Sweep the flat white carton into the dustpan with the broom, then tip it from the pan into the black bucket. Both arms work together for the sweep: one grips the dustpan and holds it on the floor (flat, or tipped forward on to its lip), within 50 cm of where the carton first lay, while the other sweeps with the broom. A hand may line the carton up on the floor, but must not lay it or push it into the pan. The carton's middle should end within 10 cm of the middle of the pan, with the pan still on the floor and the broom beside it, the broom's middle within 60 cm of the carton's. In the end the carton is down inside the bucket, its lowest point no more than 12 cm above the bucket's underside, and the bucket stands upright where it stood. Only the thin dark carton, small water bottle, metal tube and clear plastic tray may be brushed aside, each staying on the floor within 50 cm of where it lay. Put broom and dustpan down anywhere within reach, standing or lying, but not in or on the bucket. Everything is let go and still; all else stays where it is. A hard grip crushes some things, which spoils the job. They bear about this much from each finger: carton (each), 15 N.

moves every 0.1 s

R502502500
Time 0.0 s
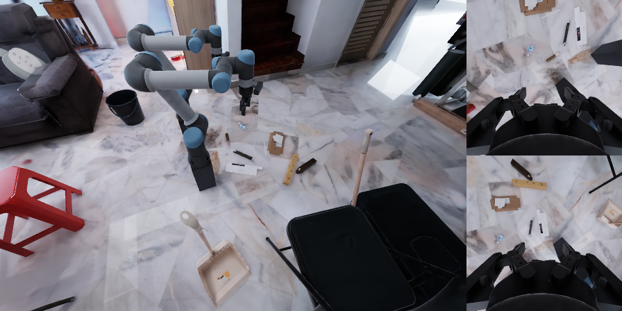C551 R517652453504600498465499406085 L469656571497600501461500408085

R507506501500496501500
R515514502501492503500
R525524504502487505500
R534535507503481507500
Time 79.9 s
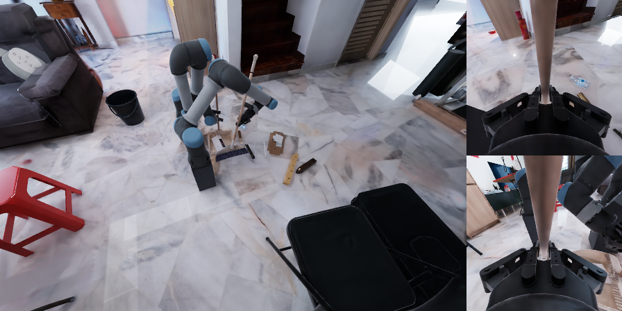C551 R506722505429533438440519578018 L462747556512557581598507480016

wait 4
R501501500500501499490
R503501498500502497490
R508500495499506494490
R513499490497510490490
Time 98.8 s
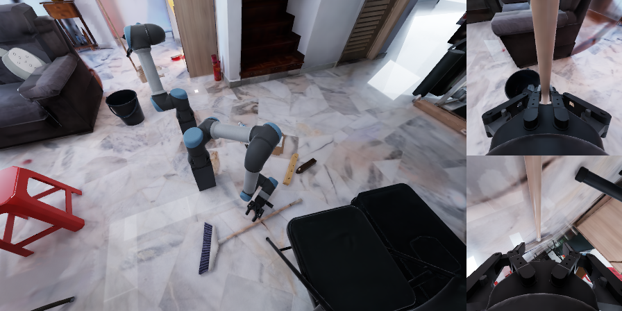C551 R522784342442543431540440430085 L251654671430571498497500600016

L362491424500489498490
L394494439500492499490
L370493411500490499490
L402495429500492499490
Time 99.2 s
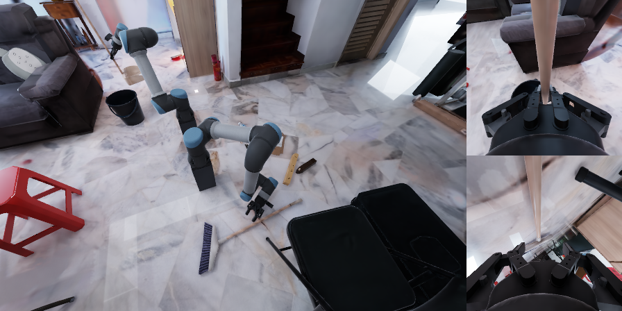C551 R522784342442543431540440430085 L222652655431572492489500599016

L383494401500491500490
L412496422500493500490
L397495397500492501490
L423497420500494500490
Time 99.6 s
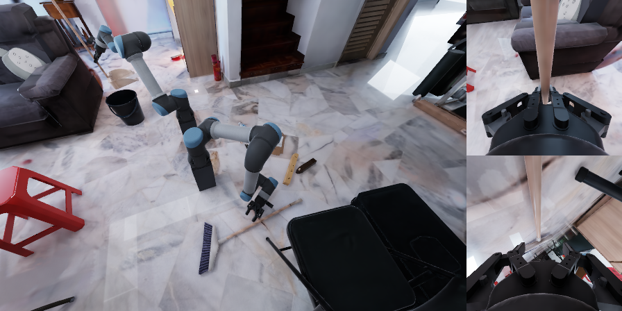C551 R522784342442543431540440430085 L197651633431572487482500598016

L414496398500493501490
L437497422500494501490
L431497405500494501490
L433497399500493501490
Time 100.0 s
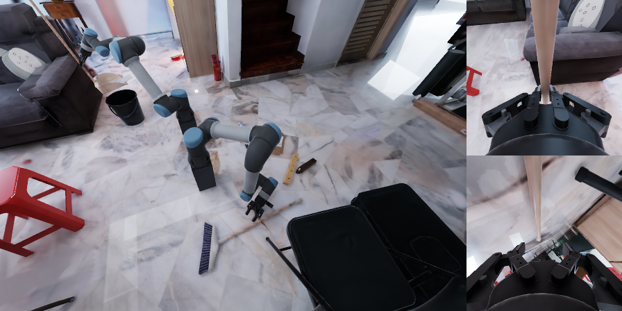C551 R522784342442543431540440430085 L179650611432571483477500597016

L438498400500494501490
L450499417500495501490
L467500442500497501490
L481500466
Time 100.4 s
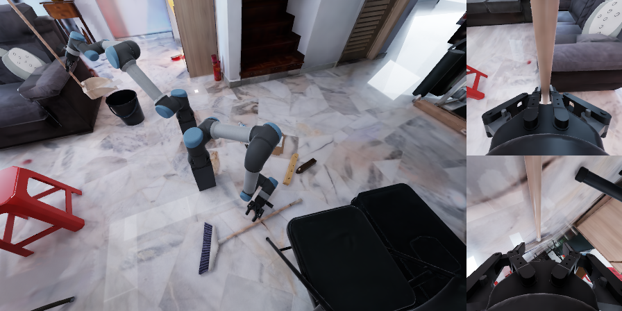C551 R522784342442543431540440430085 L167649591432570480472500596016

L490500483
L496501493
L498501498
hold
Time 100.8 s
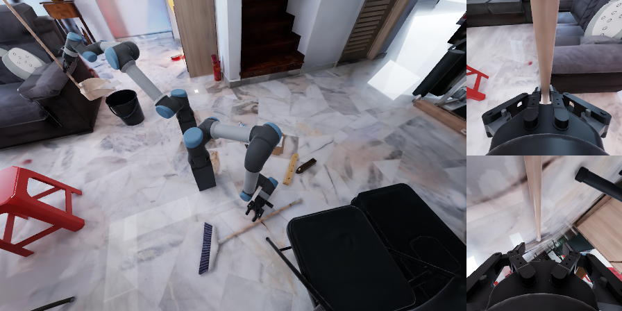C551 R522784342442543431540440430085 L165649587432570480472500596016

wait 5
L502500503499500501490
L504501505497500503490
L507503509495500505490
L510504513493500507490
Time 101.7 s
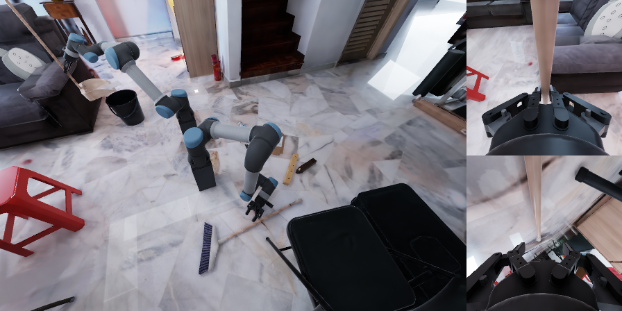C551 R522784342442543431540440430085 L165651588430569479472502596016

L512503516492500509490
L514502517492500510490
L515501518492500510490
L515501518492500510490
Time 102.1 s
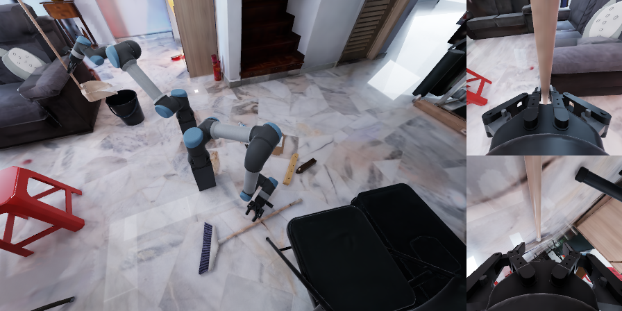C551 R522784342442543431540440430085 L168652592426562474472506596016

L516500517492500510490
L516500517492500510490
L517500516492500510490
L518499516492500510490
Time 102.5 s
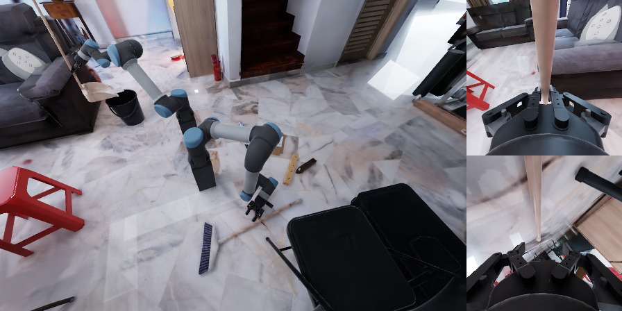C551 R522784342442543431540440430085 L171654596421554470471510595016

L519499516492500510490
L519499515492500509490
L520499515493500509490
L520499515493500509490
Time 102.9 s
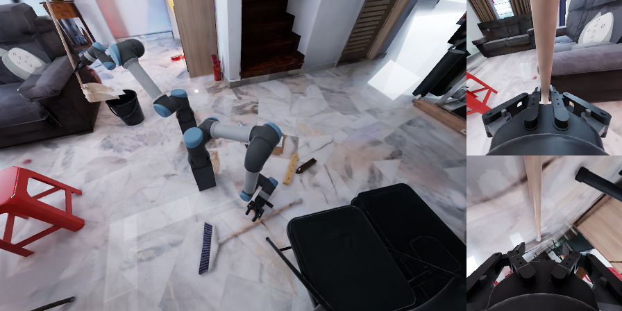C551 R522784342442543431540440430085 L175654600417546467470514594016

L520499515493500509490
L520499515493500509490
L519498515493500508490
L519499515493500508490
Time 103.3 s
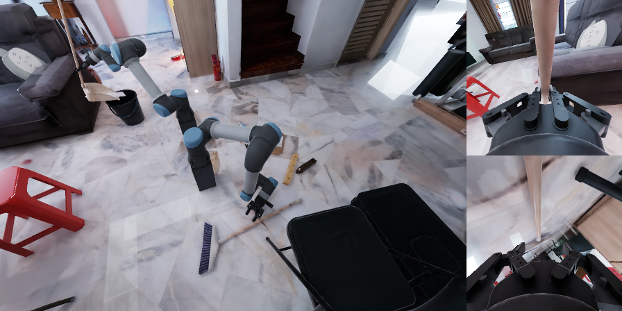C551 R522784342442543431540440430085 L179654603414537465469517594016

L519498515493500508490
L519497515493500507490
L519496515493500507490
L519495515493500507490
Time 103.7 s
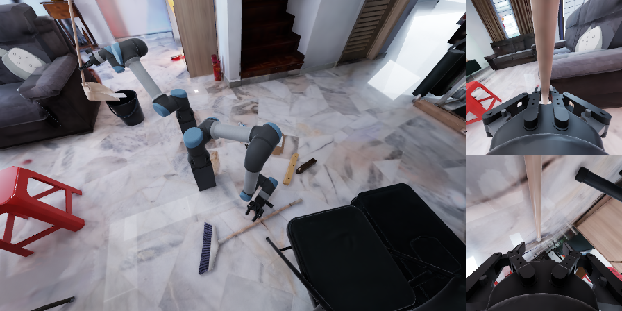C551 R522784342442543431540440430085 L183653607412530463468520593016

L519495515493500507490
L519495515493500507490
L519496515493500507490
L519496516493500507490
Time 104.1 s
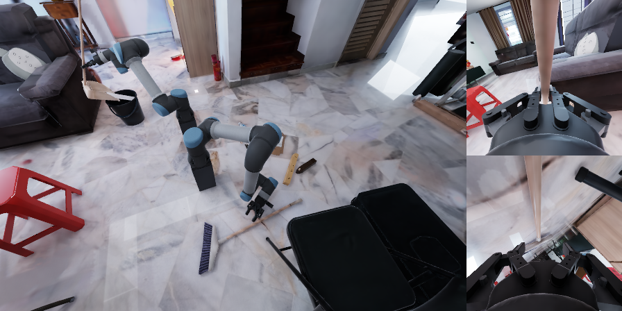C551 R522784342442543431540440430085 L188651610410522462466523591016

L519497516493500507490
L519497516493500507490
L519498516493500507490
L519497516494500507490
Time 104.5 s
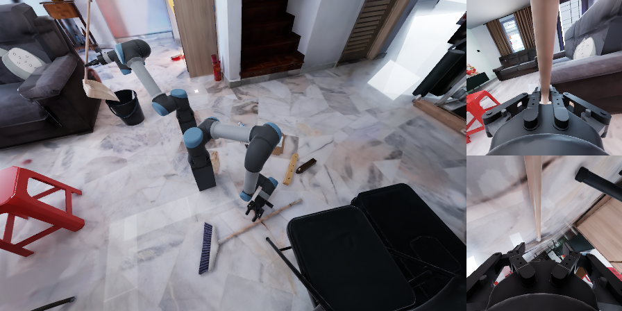C551 R522784342442543431540440430085 L192650614409515461465526590016

L519497516494500507490
L519497516494500507490
L519497516494500507490
L518497516494500507490
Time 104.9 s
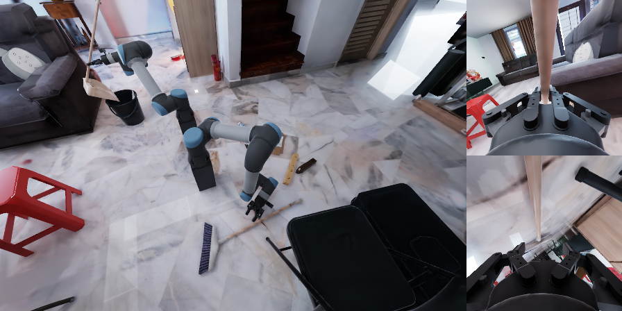C551 R522784342442543431540440430085 L196649617409507460463528589016

L514498512495500505490
L512498510496500504490
L511499509496500503490
L508496507497500502490
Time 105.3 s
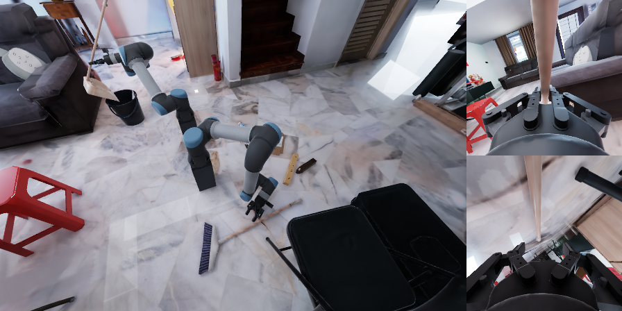C551 R522784342442543431540440430085 L199648620408502460462530588016

L506492505
L504487504
L502483503
L502479502
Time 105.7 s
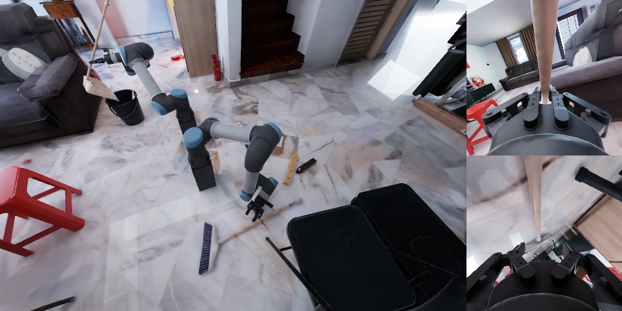C551 R522784342442543431540440430085 L200647621408501460462531587016

L501475501
L502472501
L502471501
L502476500
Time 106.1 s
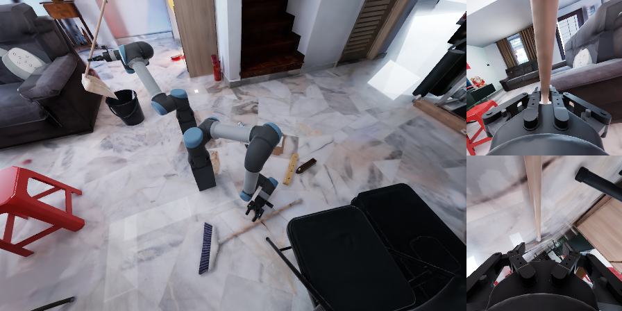C551 R522784342442543431540440430085 L200642621408501460462531587016

L502482500
L502487500
L502491500
L501493500
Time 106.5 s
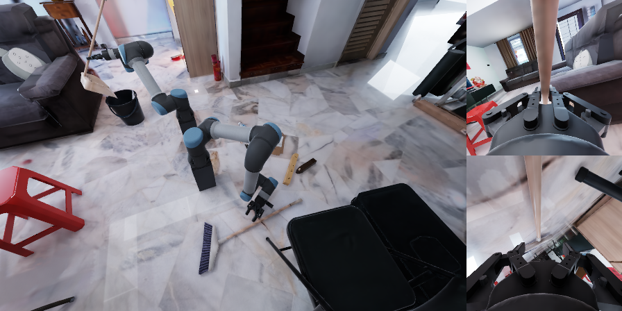C551 R522784342442543431540440430085 L200639621408501460462531587016

L501494501
L501496501
L501498501
hold
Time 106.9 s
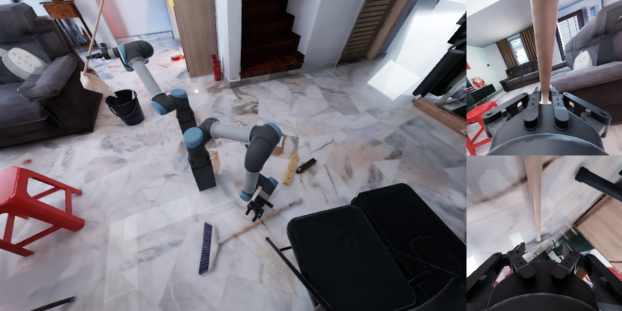C551 R522784342442543431540440430085 L200638621408501460462531587016

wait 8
L497499495
L492493481498503497490
L485487460496506493490
L482483435495510488490
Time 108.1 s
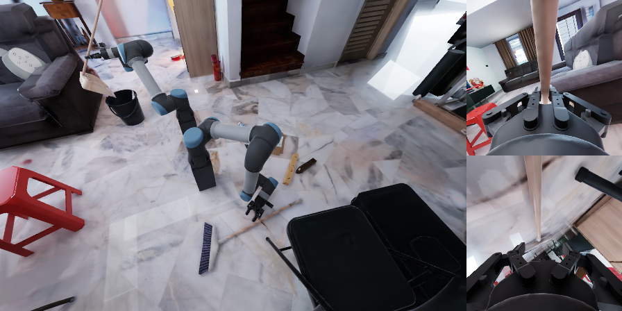C551 R522784342442543431540440430085 L199636618408502462465533588016

L485486409495513482490
L497496387496515476490
L515512371499515471490
L519516396500511476490
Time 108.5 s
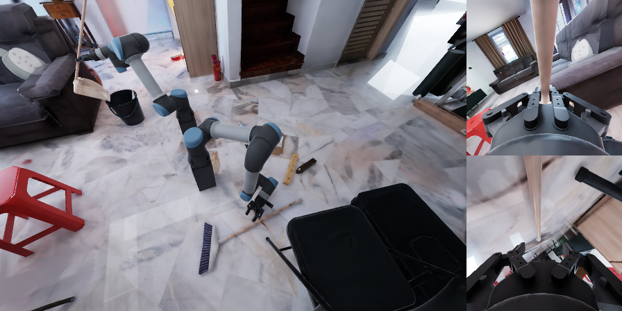C551 R522784342442543431540440430085 L196634594405517473482541589016

L538530392503510473490
L555542395506508472490
L548536418505506477490
L559542420507505476490
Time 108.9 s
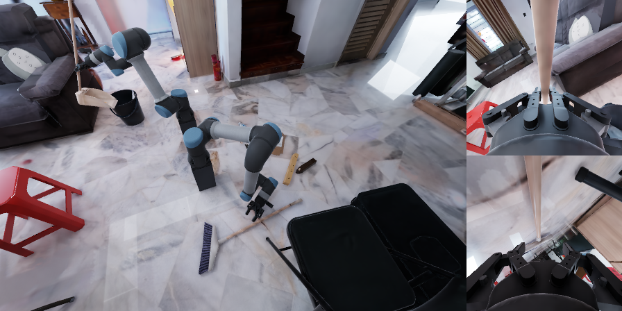C551 R522784342442543431540440430085 L206642570410538481498541591016

L561542430508504478490
L554536443507502482490
L541527459505501487490
L526517474503500492490
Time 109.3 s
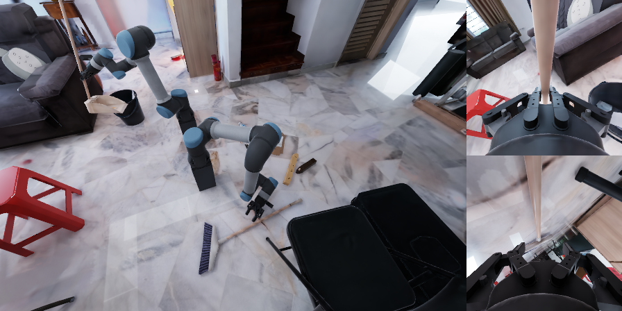C551 R522784342442543431540440430085 L218650557416552485505536593016

L515509486502500496490
L507504492
L504501496
L502500497
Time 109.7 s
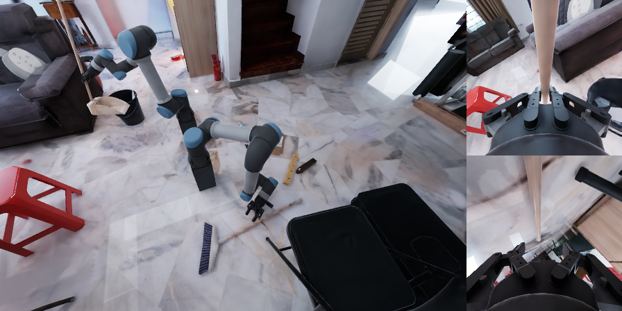C551 R522784342442543431540440430085 L221653554417555486507534594016

L501500498
hold
hold
L496506499
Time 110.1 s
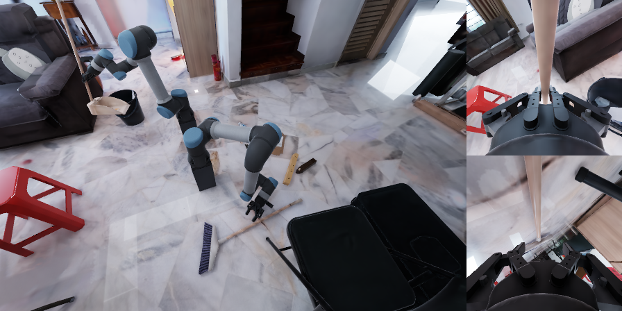C551 R522784342442543431540440430085 L221653554417555486507534594016

L486523495502501499490
L473550488504503497490
L459582478507504496490
L450613466510506495490
